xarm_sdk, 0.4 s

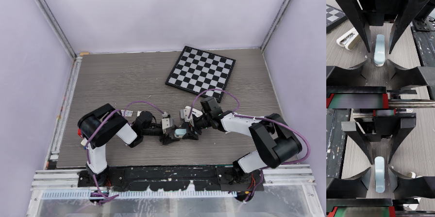R 199 -69 41, -3 85 -52, 100 3 -1, 55. L 198 -40 22, 6 -96 -28, -100 -6 1, 53. Camera -176 -5 948, 48 3 -87, -1 -100 -4
right.set_servo_cartesian([198.7, -69.1, 40.7, -178.5, -58.8, 90.5])
right.set_gripper_position(538)
left.set_servo_cartesian([197.9, -39.9, 21.9, 178.0, -73.8, -84.7])
left.set_gripper_position(525)

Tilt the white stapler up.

right.set_servo_cartesian([207.8, -70.8, 74.3, -182.9, -59.6, 94.1])
right.set_gripper_position(554)
left.set_servo_cartesian([192.9, -30.3, 29.2, 175.8, -73.8, -83.7])
left.set_gripper_position(552)
